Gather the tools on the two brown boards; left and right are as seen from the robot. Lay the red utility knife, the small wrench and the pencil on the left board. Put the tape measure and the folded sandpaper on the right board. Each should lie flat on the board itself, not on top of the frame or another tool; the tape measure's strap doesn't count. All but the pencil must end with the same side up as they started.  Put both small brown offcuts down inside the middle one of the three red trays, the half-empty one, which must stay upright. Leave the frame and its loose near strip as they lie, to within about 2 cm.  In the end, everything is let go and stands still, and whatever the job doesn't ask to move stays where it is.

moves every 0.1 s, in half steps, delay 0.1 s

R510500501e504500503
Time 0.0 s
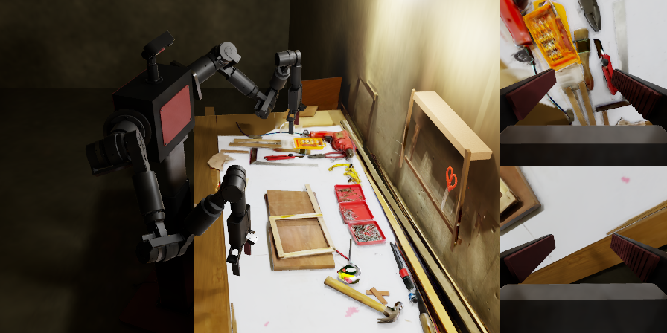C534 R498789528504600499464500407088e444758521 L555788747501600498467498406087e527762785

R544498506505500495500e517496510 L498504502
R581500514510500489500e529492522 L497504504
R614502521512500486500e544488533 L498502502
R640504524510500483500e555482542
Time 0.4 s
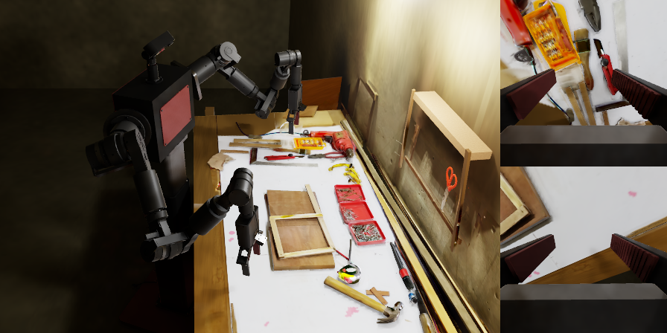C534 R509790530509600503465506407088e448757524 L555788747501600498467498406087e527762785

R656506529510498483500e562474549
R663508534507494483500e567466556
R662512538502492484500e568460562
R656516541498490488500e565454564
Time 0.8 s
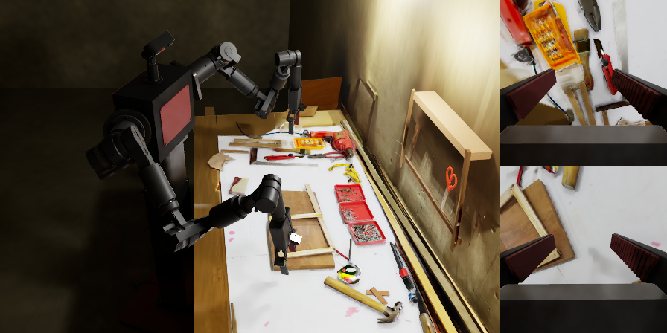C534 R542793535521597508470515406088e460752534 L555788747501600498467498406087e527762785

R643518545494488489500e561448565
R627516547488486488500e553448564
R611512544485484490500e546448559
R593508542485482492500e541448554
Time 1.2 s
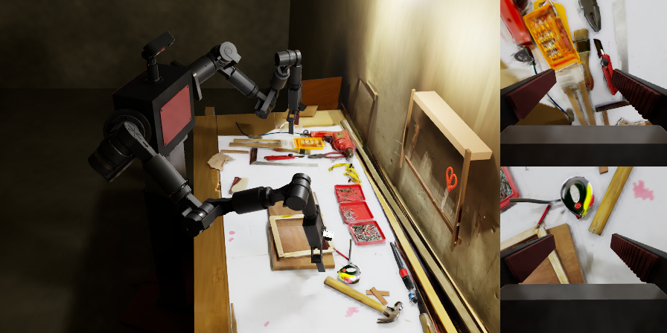C534 R570798543528596504481510402088e471743546 L555788747501600498467498406087e527762785

R571504537485484494500e532454545
R550500530488488496500e523464534
R530496518492494497500e515476522
R513496508e507490509
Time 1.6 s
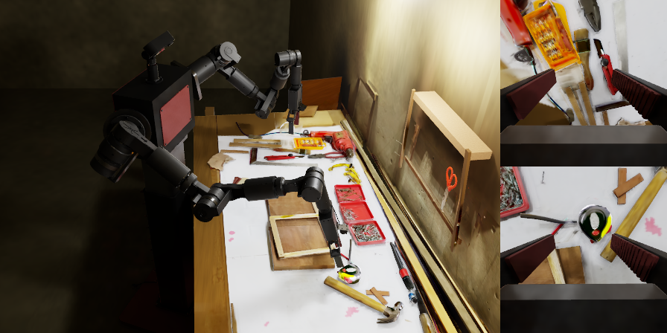C534 R583800549532595498491501400088e477736555 L555788747501600498467498406087e527762785

R506496503
R504494503
R504494503
R502496502
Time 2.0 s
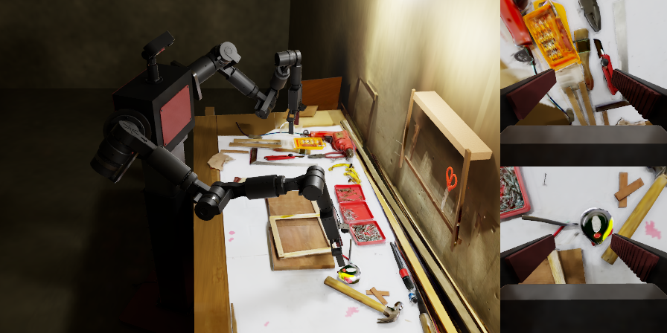C534 R584800550532595497492500400088e477735555 L555788747501600498467498406087e527762785

R502496502
R502496502
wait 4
R509500483500494498500e499496490
R523500453501484492500e496496471
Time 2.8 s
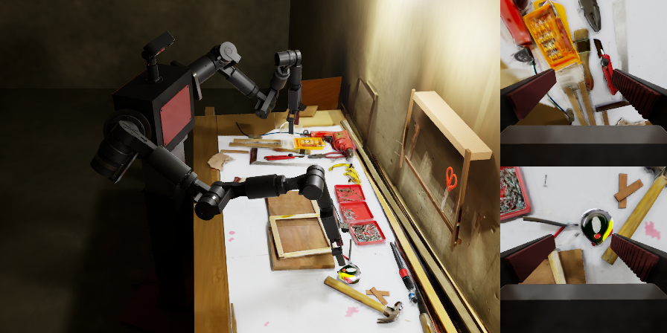C534 R585800550533595497493499400088e477735555 L555788747501600498467498406087e527762785

R524498445501486490500e495498467
R513496467501496494500e496500483
R501500490
hold
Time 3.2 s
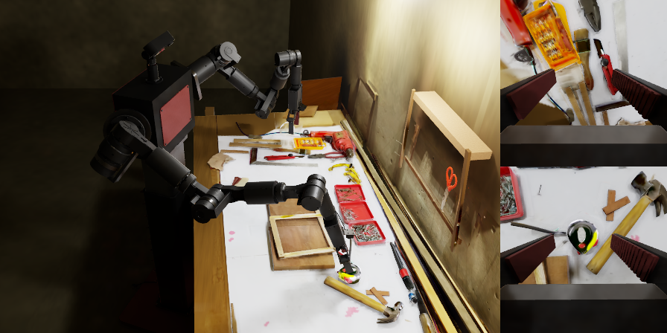C534 R588799541537593500500499400088e477734551 L555788747501600498467498406087e527762785

hold
hold
R508512501e503492505
R522538501e511480510
R526556502e514470512
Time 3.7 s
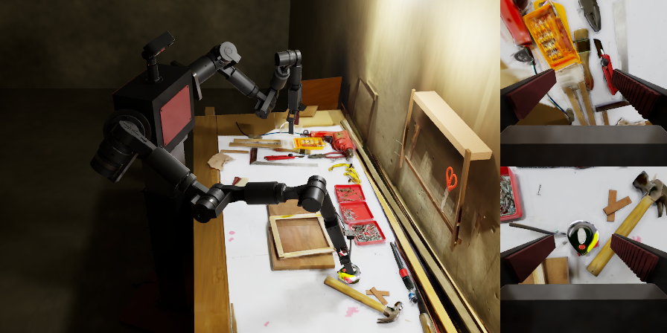C534 R590801541538593500500500400088e477733551 L555788747501600498467498406087e527762785

R516550502e511476510
R508520501e505486505
R500504500
hold
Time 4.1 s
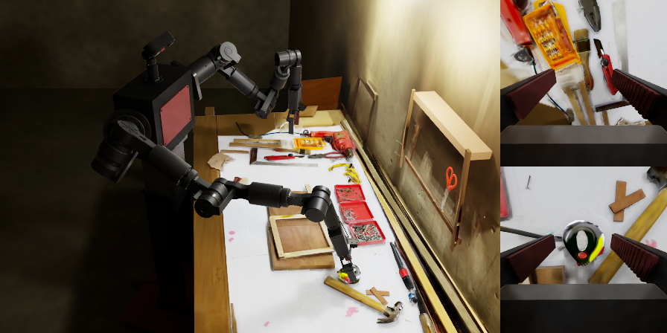C534 R593809542537593500500500400088e479730553 L555788747501600498467498406087e527762785

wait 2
R500502500
R500504500
R500506500
R500506500
R500504500
R500504500
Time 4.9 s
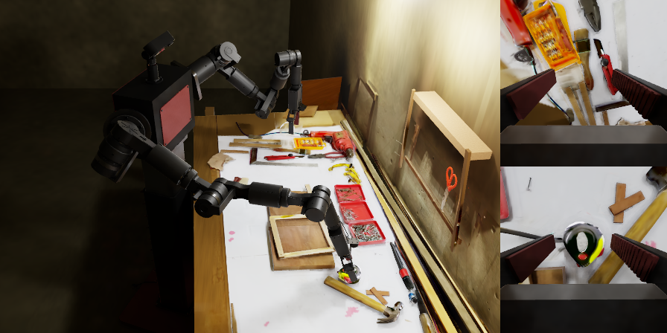C534 R593809542538593500500500400088e479730553 L555788747501600498467498406087e527762785

R500506500
R500506502
R500506502
R500506500
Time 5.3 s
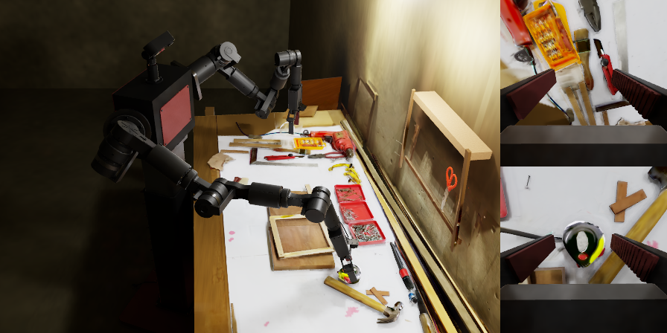C534 R593810542538593500500500400088e479730553 L555788747501600498467498406087e527762785

R500502500500500500494
R500500500500500500494
R500500500500500500489
R500500500500500500489
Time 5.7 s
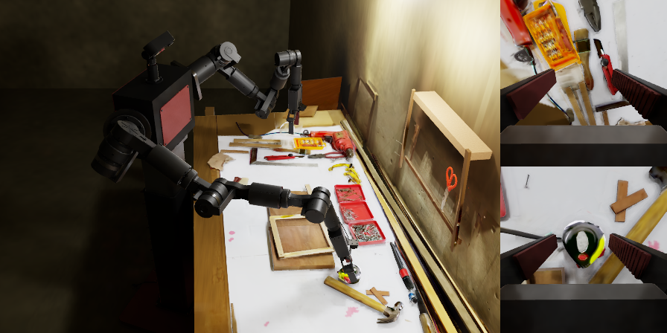C534 R593810542538593500500500400081e479730553 L555788747501600498467498406087e527762785

R500502500500500500489
R500502500500500500489
R500500500500500500489
R500500500500500500494
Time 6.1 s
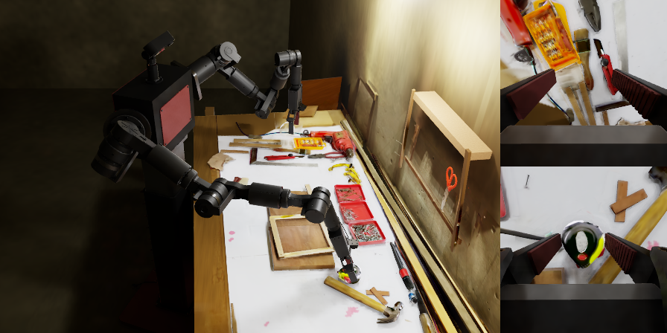C534 R593810542538593500500500400071e479730553 L555788747501600498467498406087e527762785

R500500500500500500494
R500500500500500500494
R500500500500500500504
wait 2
R500472500
R500444500
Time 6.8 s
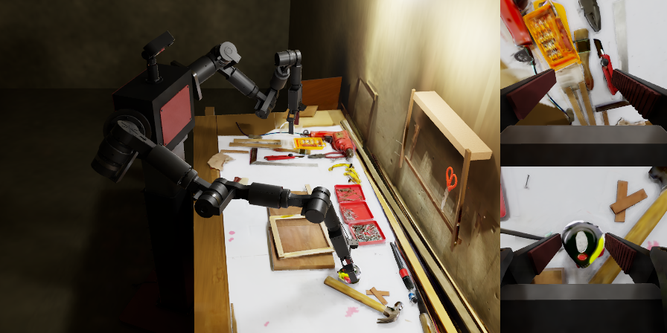C534 R593810542537593500501500400071e479730553 L555788747501600498467498406087e527762785

R500434500
R504430499
R494436513500492500500
R484442526502482498500
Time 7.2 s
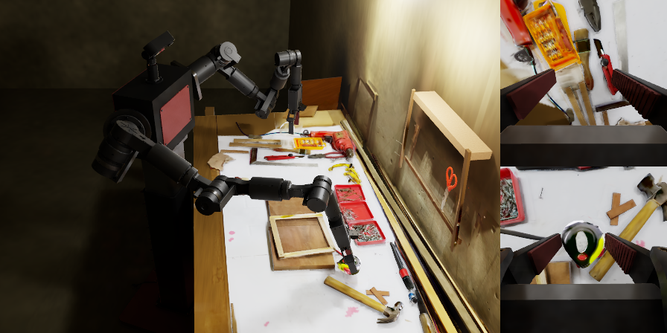C534 R592799543536593501502500400071e480727552 L555788747501600498467498406087e527762785

R482446530502480498500
R481446532502482498500
R490468517502490498500
R498492502
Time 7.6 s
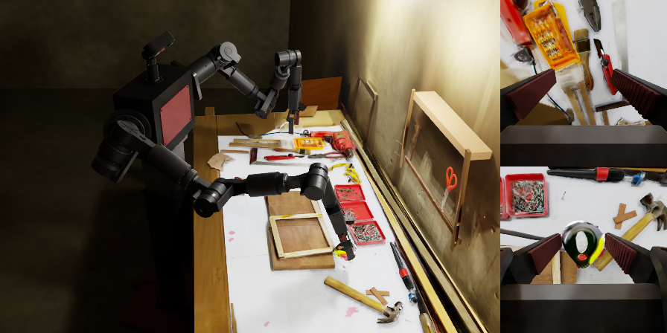C534 R588788549536593507515502401071e479728551 L555788747501600498467498406087e527762785

hold
hold
hold
R495500503500498500500e498502500
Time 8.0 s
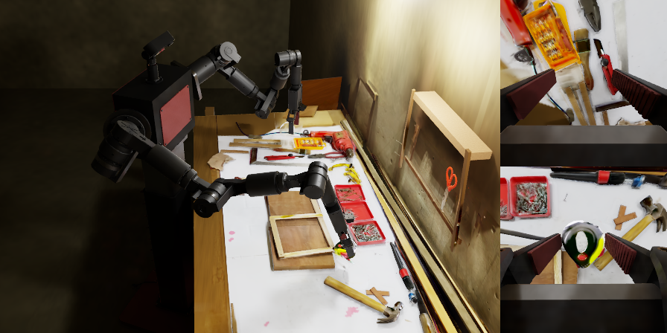C534 R588788549536593508516502401071e479729551 L555788747501600498467498406087e527762785

R486504516500490500500e492518497
R469510532500480500500e485536494
R451518547500470500500e475554490
R433524557500462500500e467566489
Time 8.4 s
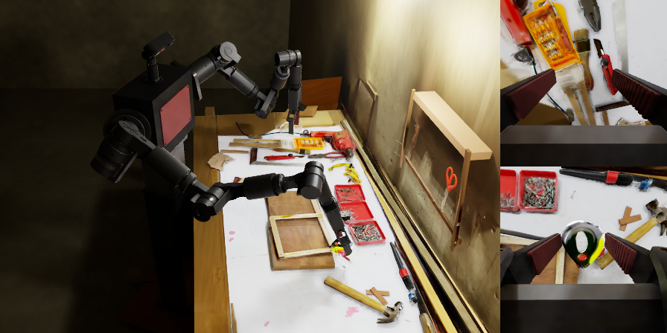C534 R584787553536593511526502404071e477734549 L555788747501600498467498406087e527762785

R418526565500458500500e461570488
R403528569500454500500e456572485
R393528569498452500500e451570487
R390526561498456500500e451562489
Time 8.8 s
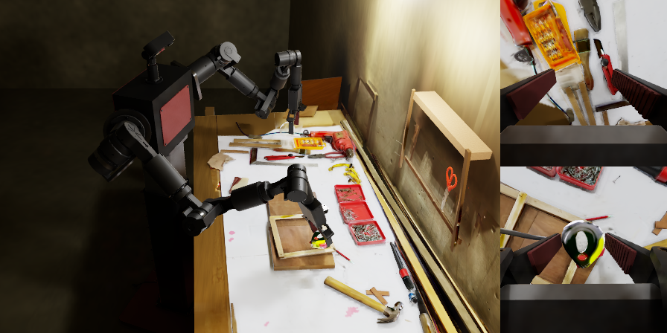C534 R566792567531592522557501418071e469747547 L555788747501600498467498406087e527762785

R399524552498462500500e455552489
R420520539498470502500e465538493
R448512523498482502500e480520495
R480504509500494500500e490510499
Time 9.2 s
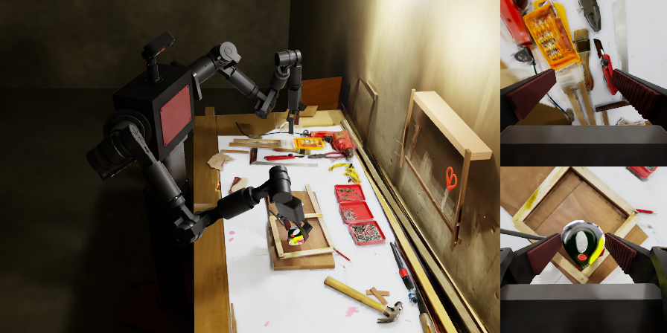C534 R546797577523593528576501435071e460757545 L555788747501600498467498406087e527762785

hold
hold
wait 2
R500512500e496504499
R500536502500498500500e488514502
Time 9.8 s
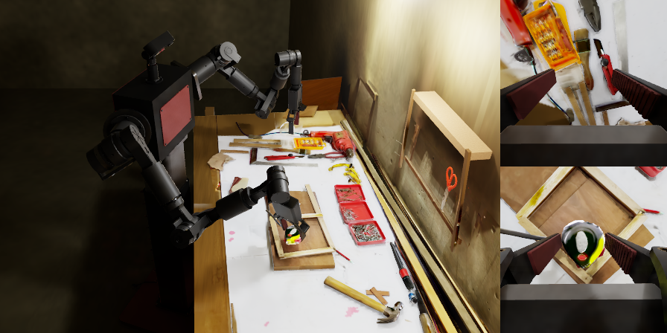C534 R545797578523593528577501436071e459759545 L555788747501600498467498406087e527762785

R501540504e485516504
R500522502e492508501
R498506500
hold
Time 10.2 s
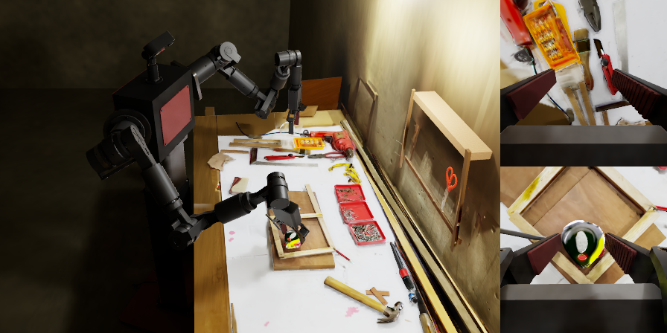C534 R545803579522593529578501437071e457761545 L555788747501600498467498406087e527762785

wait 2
R502502500
R500504500
R500504500
R500506500
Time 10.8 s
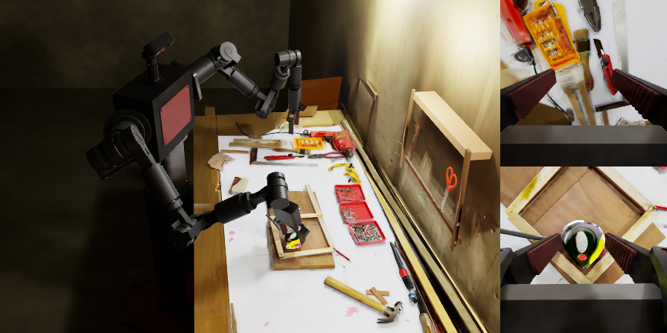C534 R545803578523593529577501437071e457761545 L555788747501600498467498406087e527762785

R500506500
R500506500
R500506500
R500506500
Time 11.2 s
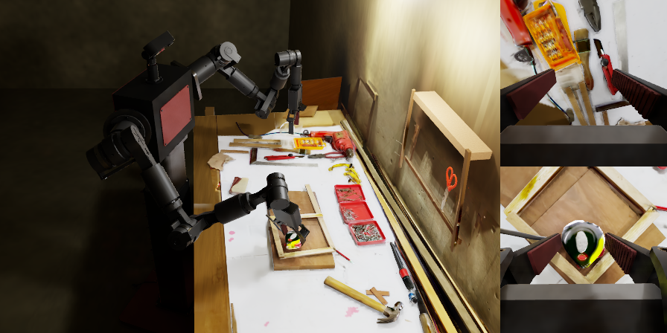C534 R545804579523593529577500437071e457761545 L555788747501600498467498406087e527762785

R500504500
R500504500
R500506500
R502506500
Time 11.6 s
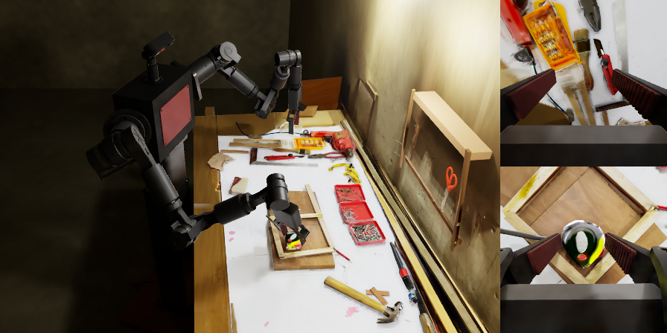C534 R545804579523593529578500437071e456761545 L555788747501600498467498406087e527762785

R502506500
R500506500
R500506500
R500506500
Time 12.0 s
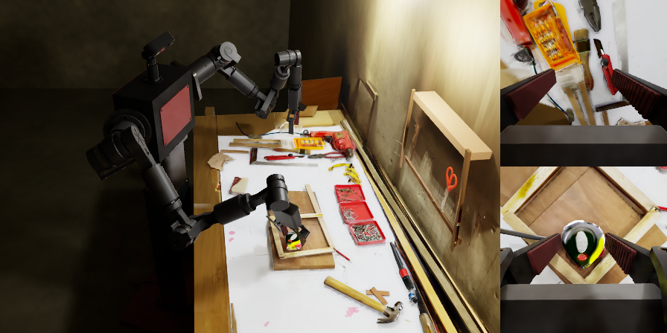C534 R546805579524593529578500437071e456762545 L555788747501600498467498406087e527762785

R500500500
R500500500
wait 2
R500502500500500500515
R500502500500500500515
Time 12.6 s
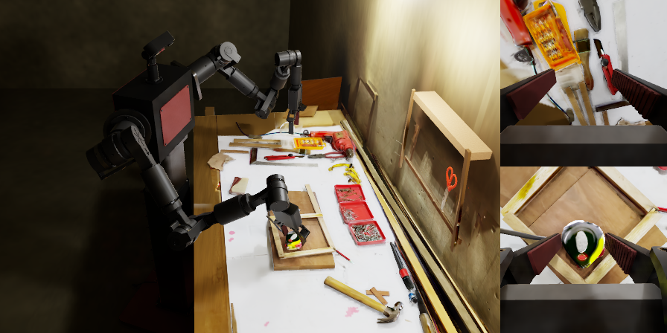C534 R546805579524593529578500437072e456762545 L555788747501600498467498406087e527762785

R498502500500500500512
R500500500500500500505
hold
hold
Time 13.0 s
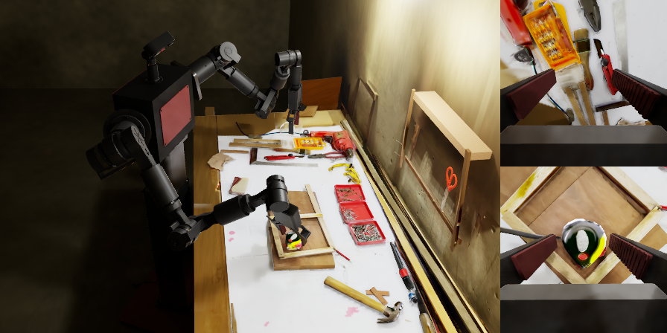C534 R546806579523593529578500437084e456762545 L555788747501600498467498406087e527762785

hold
R500472500
R500444500
R502432500
R502430498
R513438494500506498494
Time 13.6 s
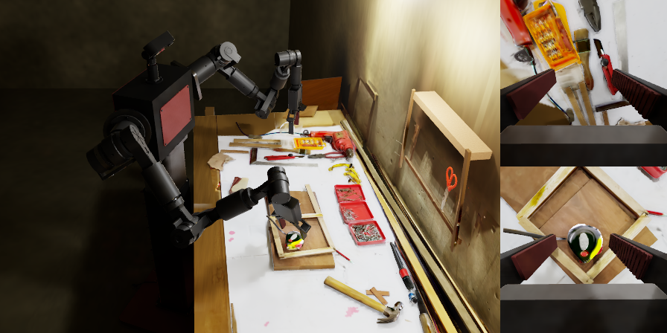C534 R545797579522593529578501437084e460758545 L555788747501600498467498406087e527762785

R524444487500512498494
R528446486498514498489
R528444486499514496489
R515468492500506498489
